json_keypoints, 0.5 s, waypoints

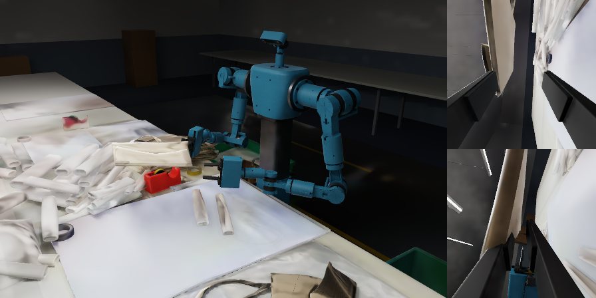R 492 -98 312, 80 60 8, 16 -9 -98, 13. L 497 97 258, 87 -48 9, 6 -7 -100, 55. Camera 1339 1476 951, -53 -78 -34, -83 56 0
{"right": {"points": [395.9, -169.8, 302.8, 489.1, -96.7, 328.3, 494.3, -99.5, 296.0]}, "left": {"points": [391.9, 154.7, 247.4, 499.1, 94.7, 220.9, 494.5, 100.1, 295.3]}}

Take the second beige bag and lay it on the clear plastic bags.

{"right": {"points": [395.3, -170.2, 302.4, 489.5, -97.7, 321.7, 492.7, -99.3, 302.0]}, "left": {"points": [383.7, 105.5, 277.3, 485.6, 33.7, 261.2, 473.7, 39.4, 334.9]}}
